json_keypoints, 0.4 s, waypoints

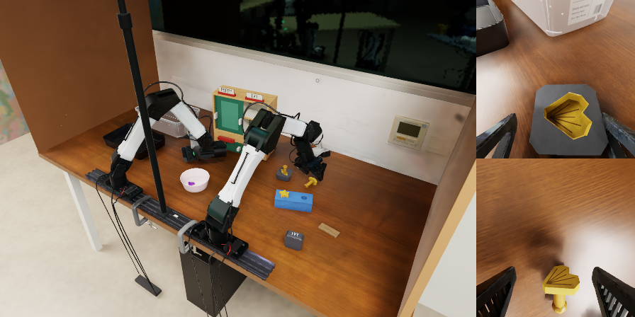R 495 -368 38, 19 -31 -93, -37 -90 23, 78. L 365 183 22, 42 77 -49, 87 -49 -3, 81. Camera -598 -742 901, 67 47 -57, 57 -82 -1
{"right": {"points": [471.7, -330.2, 149.7, 512.7, -323.7, 26.8, 476.5, -412.2, 49.4]}, "left": {"points": [315.3, 91.5, 81.0, 409.4, 158.5, 21.0, 321.6, 208.3, 23.7]}}

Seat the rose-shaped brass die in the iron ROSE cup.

{"right": {"points": [462.9, -335.7, 139.5, 499.3, -328.2, 15.2, 463.6, -417.2, 38.6]}, "left": {"points": [311.2, 74.0, 91.9, 408.3, 137.9, 33.2, 321.0, 188.9, 31.5]}}
